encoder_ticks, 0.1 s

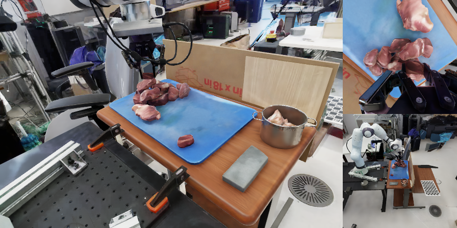R joints 12 21 9 -122 -8 143 -22, 532 209 107, -2 -2 -100, -75 66 0, 39. Camera 169 -349 358, 52 66 -54, 73 -67 -11
2186,2292,2154,661,1962,3669,1801,39

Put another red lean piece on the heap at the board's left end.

2183,2317,2156,657,1955,3712,1793,0
